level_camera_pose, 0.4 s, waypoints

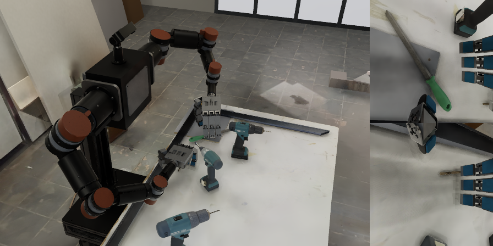R -52 1266 1460, -6 100 5, -83 -2 -56, 74, tips -100 -54 143, -121 -143 145, -94 -161 142, -67 -176 139. L 110 1214 1728, 7 100 6, 45 2 -89, 75, tips -103 54 141, -119 147 144, -90 161 142, -58 169 138. Camera 1294, 0 56 83, 100 0 0
R487816615494600505417498444074t500500500i500500500m500500500r500500500 L527803682507600506545502411075t500500500i500500500m500500500r500500500

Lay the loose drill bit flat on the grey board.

R486816613494600506417498444077t500499500m500501500 L528804682507600506545502411077t500501500r500499500
